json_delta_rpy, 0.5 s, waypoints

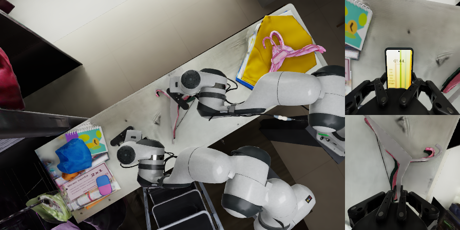R 591 150 58, -2 -4 -100, 100 4 -2, 17. L 559 518 31, 1 -2 -100, -6 -100 2, 81. Camera 514 331 1472, 3 -3 -100, -68 -74 0

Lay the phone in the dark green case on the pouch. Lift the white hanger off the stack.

{"right": {"position": {"x": -74.4, "y": 90.6, "z": 56.5}, "rotation": {"roll": 2.0, "pitch": -0.7, "yaw": -19.1}, "grip": 0.00}, "left": {"position": {"x": -14.5, "y": 134.3, "z": 52.0}, "rotation": {"roll": 1.0, "pitch": 1.1, "yaw": 32.9}, "grip": 0.45}}
